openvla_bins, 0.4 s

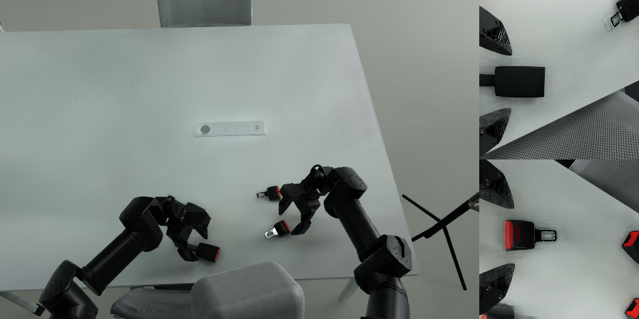R 160 226 1297, -39 68 62, -41 -73 54, 78. L -127 301 1257, 41 65 64, -31 76 -56, 74. Camera 1271, 0 -50 -87

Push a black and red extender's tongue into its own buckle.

124 136 135 128 128 128 104 133 134 135 128 128 128 92
